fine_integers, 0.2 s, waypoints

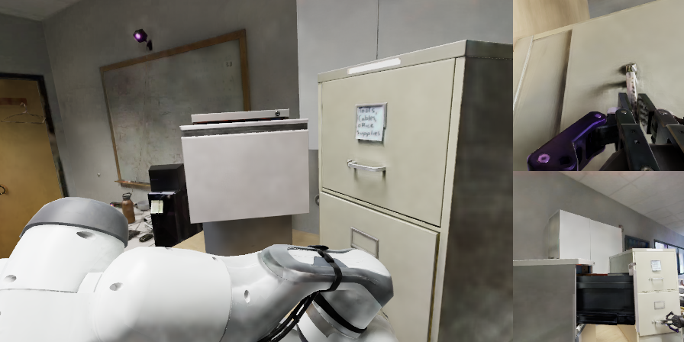R 479 -419 220, 91 35 -22, 29 -18 94, 12. Camera -173 -577 675, 81 55 -21, 55 -83 -6
47940,-41873,22045,14093,15401,14971,1176

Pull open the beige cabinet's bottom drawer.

44403,-39742,22047,14102,15425,14980,25
